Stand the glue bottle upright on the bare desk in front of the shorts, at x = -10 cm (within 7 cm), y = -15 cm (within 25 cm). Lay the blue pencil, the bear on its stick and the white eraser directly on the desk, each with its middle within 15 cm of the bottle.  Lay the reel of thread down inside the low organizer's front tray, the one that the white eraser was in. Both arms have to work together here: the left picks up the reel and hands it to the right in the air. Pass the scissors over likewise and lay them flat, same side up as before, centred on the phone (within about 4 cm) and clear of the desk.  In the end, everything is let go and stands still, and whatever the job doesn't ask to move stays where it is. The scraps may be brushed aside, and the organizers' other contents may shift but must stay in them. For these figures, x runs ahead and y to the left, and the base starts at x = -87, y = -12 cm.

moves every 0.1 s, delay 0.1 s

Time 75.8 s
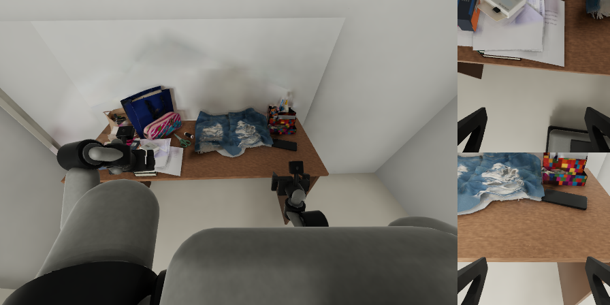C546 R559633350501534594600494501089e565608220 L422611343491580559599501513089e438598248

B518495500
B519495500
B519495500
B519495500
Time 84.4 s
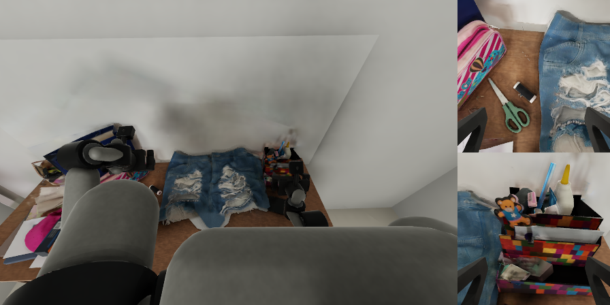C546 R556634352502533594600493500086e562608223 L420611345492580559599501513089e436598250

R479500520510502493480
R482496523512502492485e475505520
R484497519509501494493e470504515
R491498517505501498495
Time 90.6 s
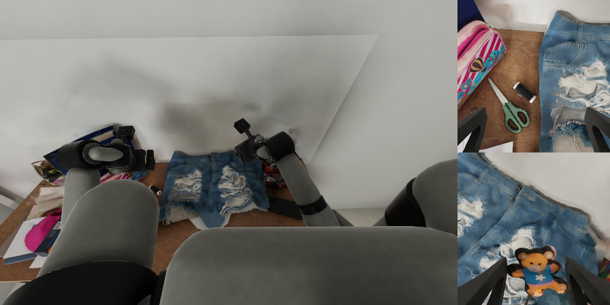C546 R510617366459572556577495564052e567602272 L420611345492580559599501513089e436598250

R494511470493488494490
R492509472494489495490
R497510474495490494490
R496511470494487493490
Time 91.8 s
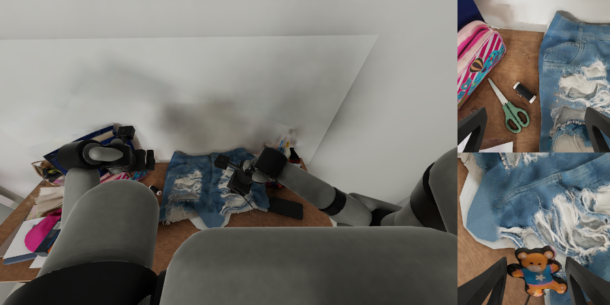C546 R502631333463591519538496593052e584588280 L420611345492580559599501513089e436598250

R504516470496489490490e507481513
R503514473496490492490e505483512
R506513478497491492490
R505515473497489491490
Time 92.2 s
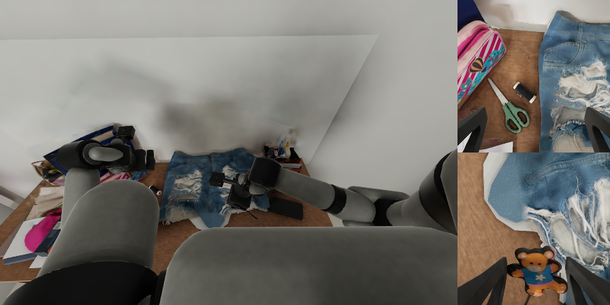C546 R502636322470595510525498597052e586583283 L420611345492580559599501513089e436598250

R502514472496490492490
R503513476497491492490
R501513475497489492490
R500512473496490493490
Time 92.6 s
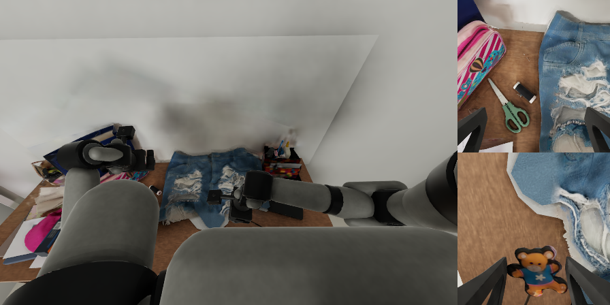C546 R504643310483599502508500600052e585579287 L420611345492580559599501513089e436598250

R501511476497490493490
R500513472497489492490
R500512473496490492490
R499512475496491493490e481494512
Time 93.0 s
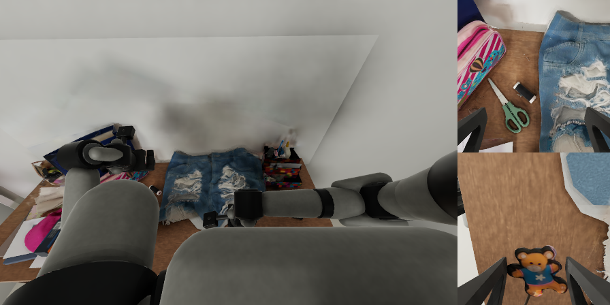C546 R505650298495600495493504600052e580577291 L420611345492580559599501513089e436598250

R499514474497490492490
R499515473497489493490
R497515482497493496490
R499516492499497498490
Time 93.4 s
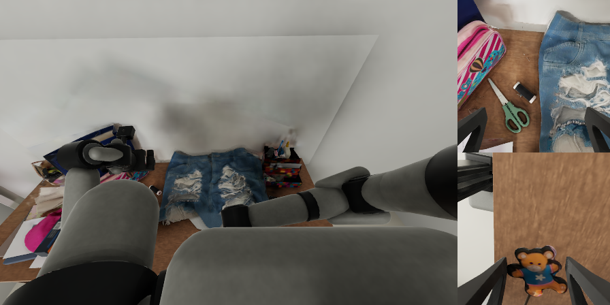C546 R505655288505599491481510598053e572576294 L420611345492580559599501513089e436598250

R499516493
R497514490498498500490
R496511491e493501501
R496508494
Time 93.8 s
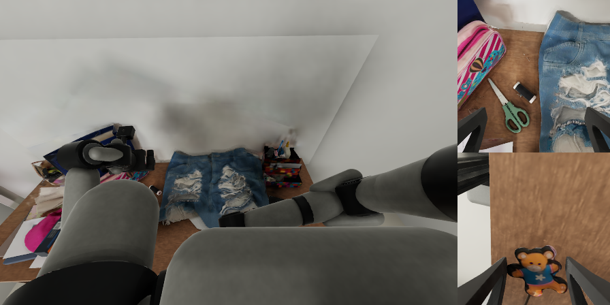C546 R506662287510599491479511597053e569577294 L420611345492580559599501513089e436598250

R497507494498499500490
R498507495
R498507493
R498507493498498501490
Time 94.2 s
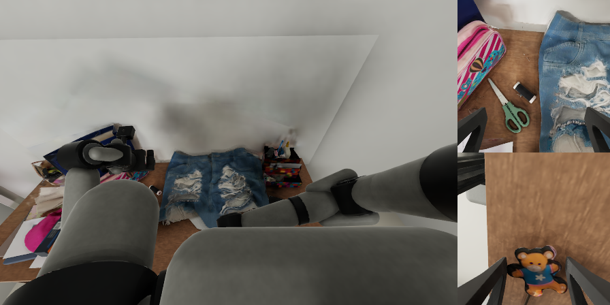C546 R506664286511599491478511597053e568578294 L420611345492580559599501513089e436598250

R498505493498498501514
R498503494498499501514
R498503494498500501512
R499501494
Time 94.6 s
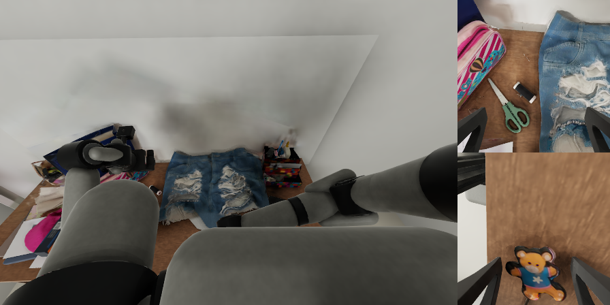C546 R505666286510599491477511597063e567578294 L420611345492580559599501513089e436598250

R499501494
R499501495
R499500497
R499500498
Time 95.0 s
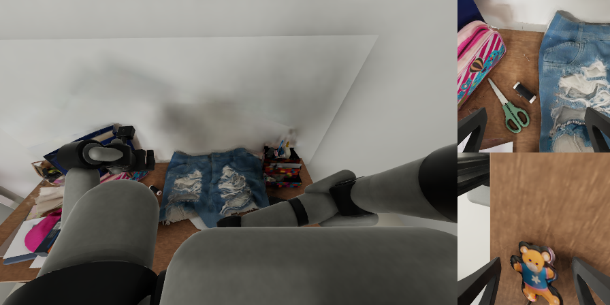C546 R505666285510599490477512597064e567578294 L420611345492580559599501513089e436598250

hold
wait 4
R500486500
R500474500
R507462512501496500500
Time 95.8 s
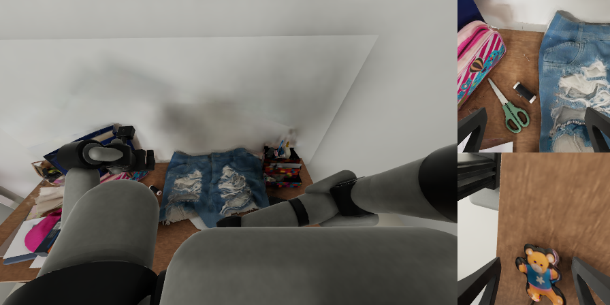C546 R503663284508599489476512596064e568576295 L420611345492580559599501513089e436598250

R518458525502493499500
R525471535504490500500
R524486536504488501500
R527493536504489500500e510445512
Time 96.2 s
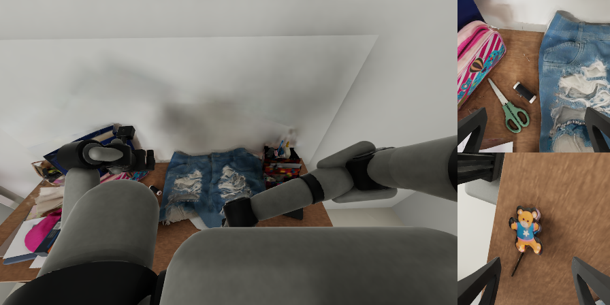C546 R507650291506599491464510593064e572562301 L420611345492580559599501513089e436598250

R518493527503493500500e505462507
R517493529504493500500
R518494529503489501500
R526494538504489500500
